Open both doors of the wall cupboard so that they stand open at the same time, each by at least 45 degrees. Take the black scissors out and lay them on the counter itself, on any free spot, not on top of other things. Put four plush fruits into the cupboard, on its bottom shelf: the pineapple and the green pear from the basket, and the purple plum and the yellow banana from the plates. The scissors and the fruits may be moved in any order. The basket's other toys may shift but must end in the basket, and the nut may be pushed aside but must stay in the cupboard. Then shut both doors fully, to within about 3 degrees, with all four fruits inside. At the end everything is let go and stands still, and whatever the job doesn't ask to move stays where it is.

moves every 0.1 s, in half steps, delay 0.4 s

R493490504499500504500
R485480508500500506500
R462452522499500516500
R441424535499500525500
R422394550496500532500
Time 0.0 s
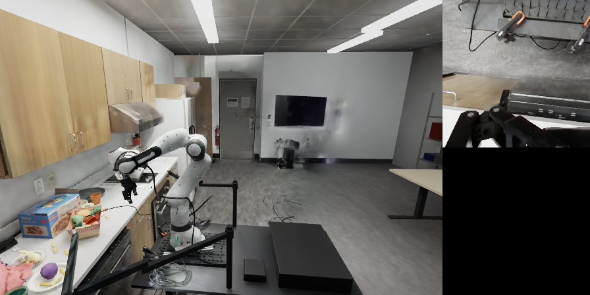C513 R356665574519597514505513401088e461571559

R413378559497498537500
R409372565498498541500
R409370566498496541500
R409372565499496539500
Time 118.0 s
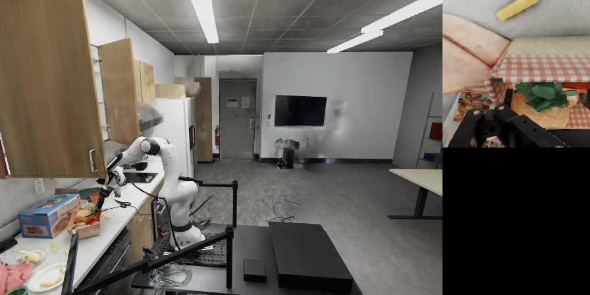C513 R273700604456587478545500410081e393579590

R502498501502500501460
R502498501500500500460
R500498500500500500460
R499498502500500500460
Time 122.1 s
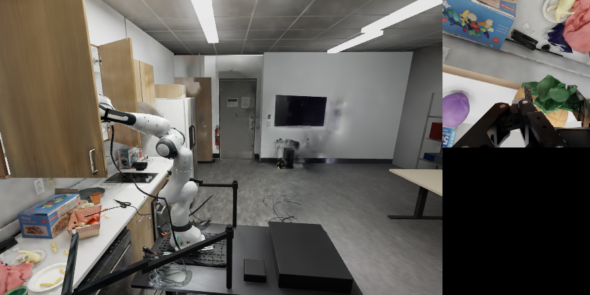C513 R274573556442579483534505406044e424566552

R400474499486514510490
R394478505486516510490
R383480506486518512490
R398484505484512510490
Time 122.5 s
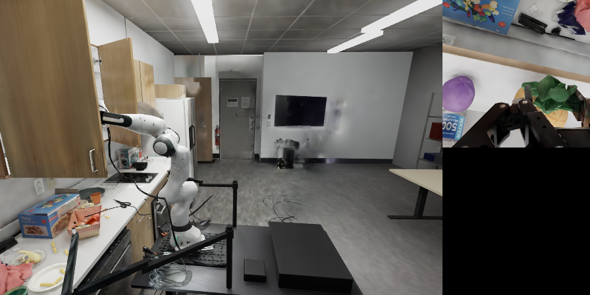C513 R263571554436575487526506403044e417566557

R398496511483510507490
R397506521484510506490
R394514526486512504490
R405514523486510504490
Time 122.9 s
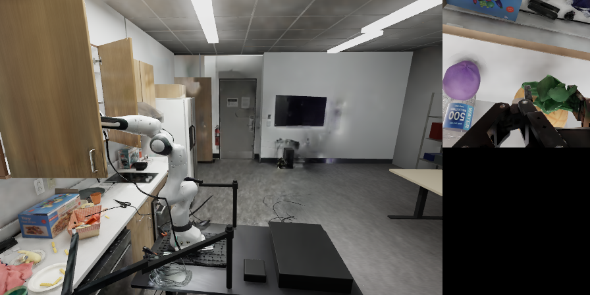C513 R251570554431572493518507402044e408568564

R416524521486508504490
R430528518487506502490
R440528517489506503490
R449524516489506501490
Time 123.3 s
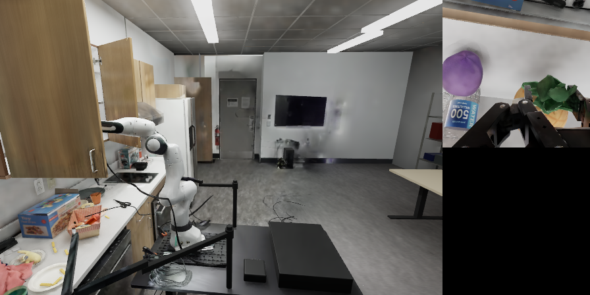C513 R240573556430571495513507401044e398572570

R456520516491506502490
R460516515491506502490
R462514516491506502490
R464514514491508502490
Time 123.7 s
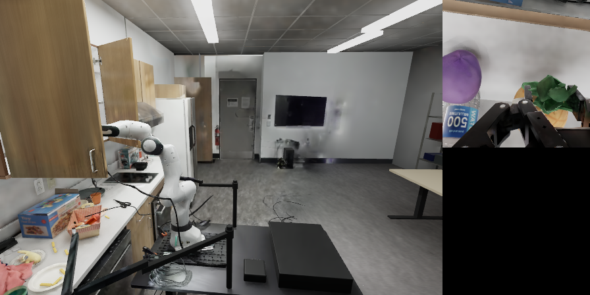C513 R234577557429571494513505401044e392575573

R464514514493508502490
R466514515493506502490
R468510515493506502490
R472506517491506502490
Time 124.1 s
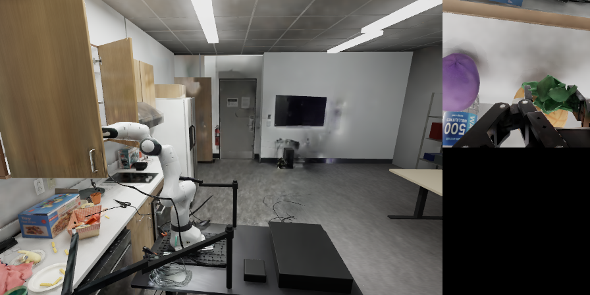C513 R231580557430571494512504401044e389577574

R474502515493506502490
R477500514493506502490
R477500514493506502490
R479500515493506502490
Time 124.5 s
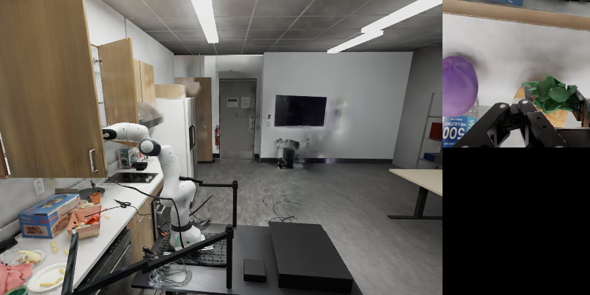C513 R229582557430571495511504401044e388578574

R479502513493504502490
R485502508
R491502503
hold
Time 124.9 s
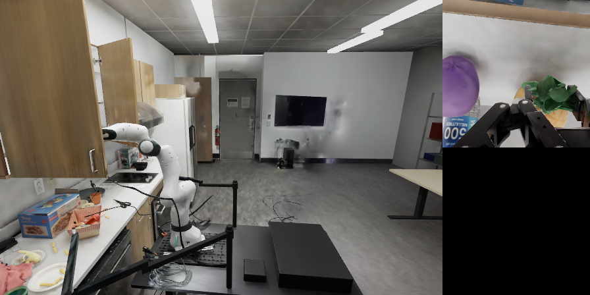C513 R228582558429570495510503401044e387579575

R503496497
R505496497
R504498499
R506500502
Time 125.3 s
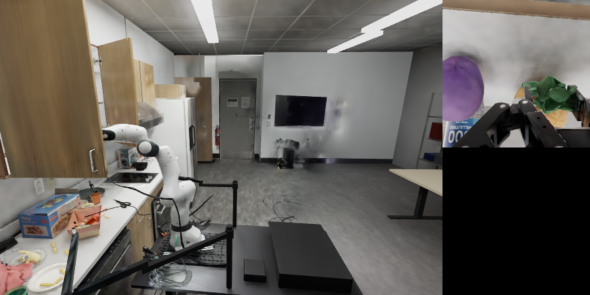C513 R226582560429570494509500400044e385580575

R506502502
R506502502
R506502502
R506502502
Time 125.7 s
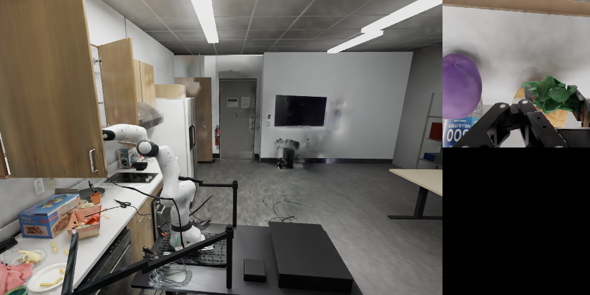C513 R226582559428569494509500400043e384580575

R506502502
R506502502
R506502502
R506502502
R506504502
R504504501
R502504501
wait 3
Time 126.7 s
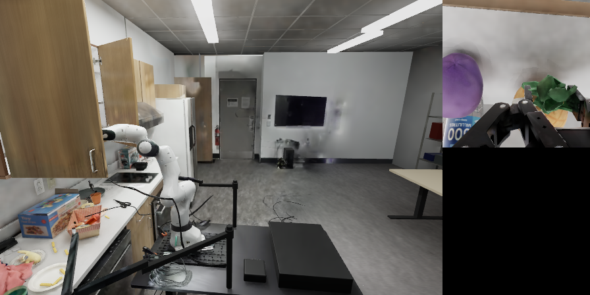C513 R226582559428569494509501400043e385580575

hold
hold
R501498498500500500527
R501498498500500500527
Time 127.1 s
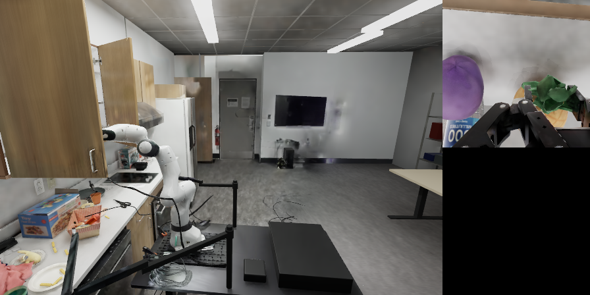C513 R226582559429570495509501400043e385580575

R501498498500500500527
R501500498500500500526
R500500500500500500517
R500502500498500499508
hold
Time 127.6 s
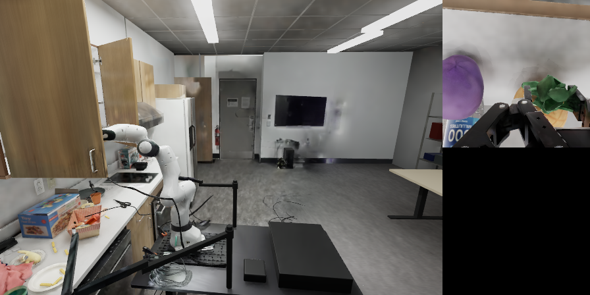C513 R226582559428570495509501400049e385580575

hold
hold
hold
hold
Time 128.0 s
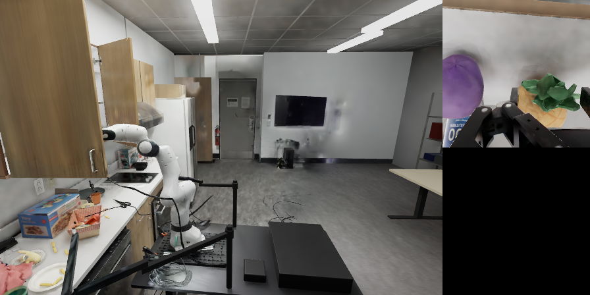C513 R227582559428570495509501400071e385579575

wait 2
R507490498
R517480499
R541452502
R565428505
R589446498503502490500
R603476490508506481500
R601506483509506478500
R590536477508508473500
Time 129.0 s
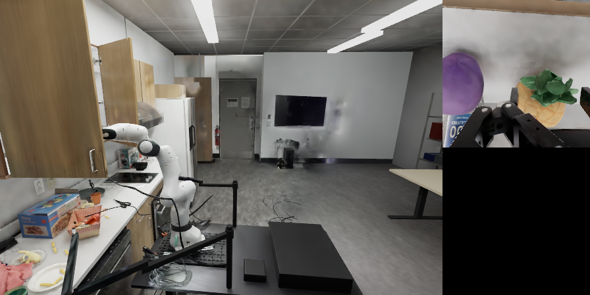C513 R229577559428569493508498400071e388578575

R580558476506512473500
R572570476504514472500
R550554486502512480500
R541558487501510484500
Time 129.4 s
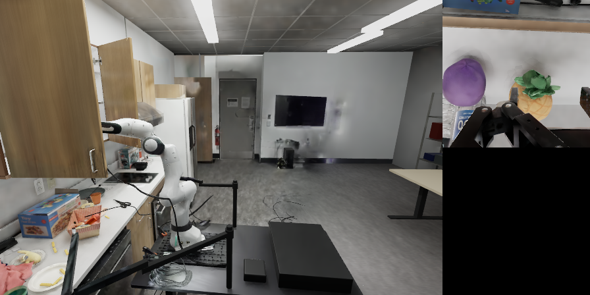C513 R243574556435575495506499400071e396573572

R535564488500508485500
R534578483501508484500
R527558487502506488500
R521560487503506490500
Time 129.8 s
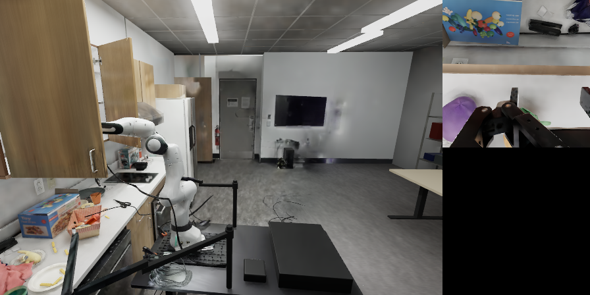C513 R250583552443582499501500400071e400571568

R516564488502504492500
R513576485502504492500
R507556490
R499558489
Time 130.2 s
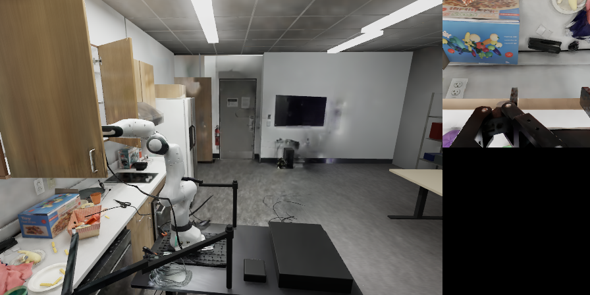C513 R254594549450587501498500400071e402570567

R495562490501502502500
R493574488502502501500
R493554489
R489556488
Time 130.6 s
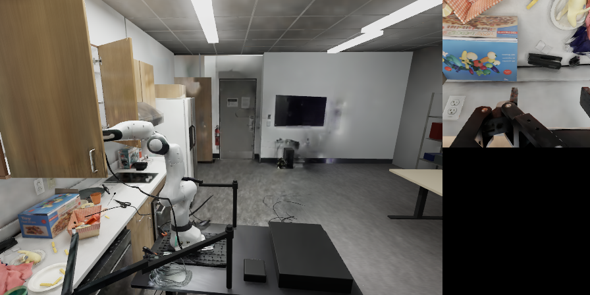C513 R256606546456590501497500400071e403570566

R483560487
R480576483501498502500
R479558485
R476562482
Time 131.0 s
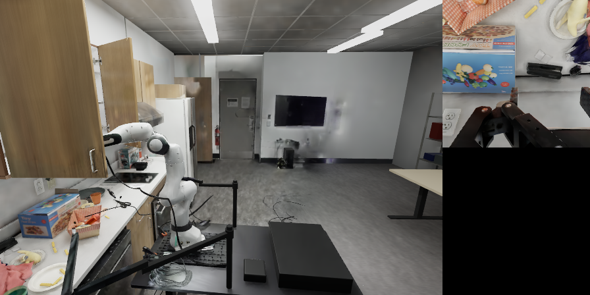C513 R257618544458591502496500400071e402570566

R473564479
R473576473501498504500
R476558476
R475562473499498502500
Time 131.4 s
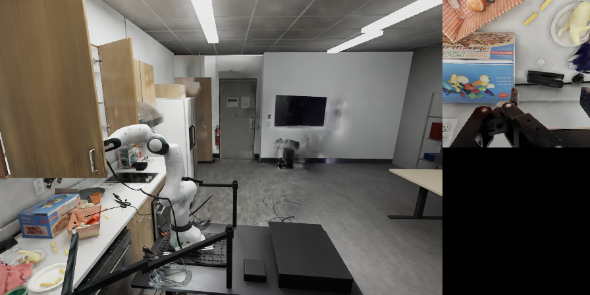C513 R257628543459591502496500400071e401570567

R473564473
R469576470
R470560474
R470564474499498502500
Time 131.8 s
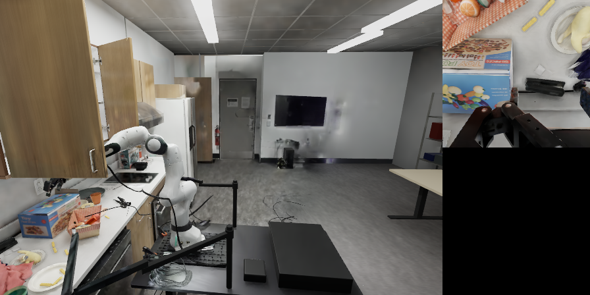C513 R256638541460592502496501400071e398572569

R468568474
R468578469499500502500
R471560472
R469566470
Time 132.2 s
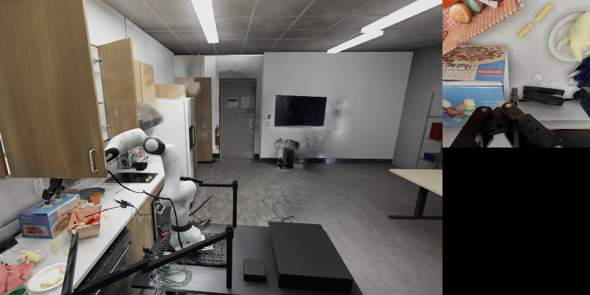C513 R255650537462592502496501400071e393574571

R468568469499498502500
R467578465
R470562468
R467564463499500502500
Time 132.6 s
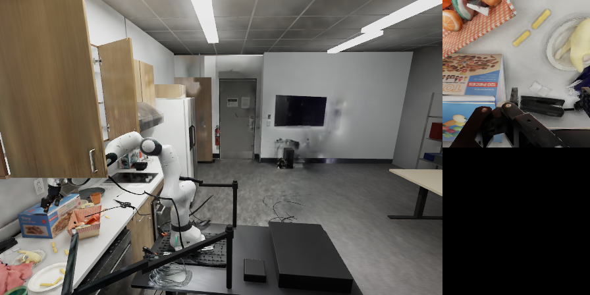C513 R253661534463593502495500400071e388578573

R467566459
R462574453499502502500
R462556459
R461556450499502502500
